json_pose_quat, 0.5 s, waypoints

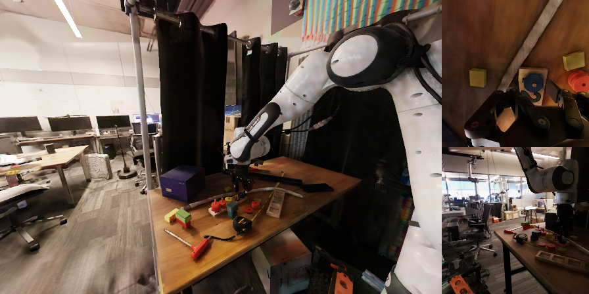R 573 -72 34, 1 0 -100, -100 7 -1, 50. Camera 135 471 457, 71 -66 -24, -69 -72 -3
{"arm": {"position": [0.573, -0.072, 0.034], "rotation": [0.003, -0.683, 0.730, -0.004], "gripper": 0.050}}

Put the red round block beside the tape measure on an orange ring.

{"arm": {"position": [0.521, -0.067, 0.073], "rotation": [0.001, -0.510, 0.860, 0.003]}}
